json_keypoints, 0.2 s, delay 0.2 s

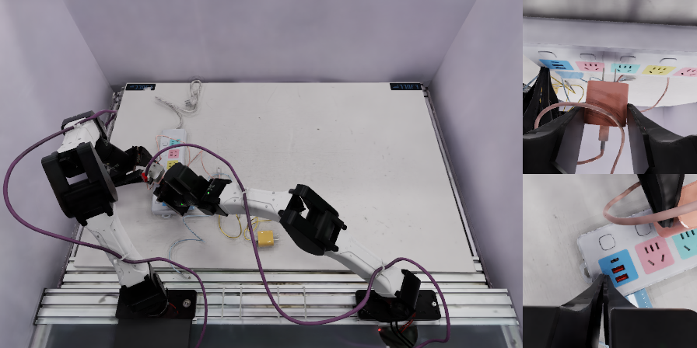R 273 307 50, 27 77 -57, 94 -33 -1, 0. L 353 351 88, -1 -47 -88, 100 7 -5, 44. Camera -179 11 962, 52 3 -86, 1 -100 -3
{"right": {"points": [241.0, 214.1, 118.9, 264.1, 310.2, 50.2, 282.9, 303.6, 50.1]}, "left": {"points": [354.1, 407.2, 193.8, 385.1, 353.1, 86.4, 321.8, 348.4, 89.3]}}

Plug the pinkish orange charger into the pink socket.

{"right": {"points": [240.2, 212.5, 107.3, 262.3, 306.6, 35.5, 281.1, 299.9, 35.3]}, "left": {"points": [346.6, 404.8, 190.7, 349.9, 340.7, 88.8, 330.1, 339.0, 91.2]}}
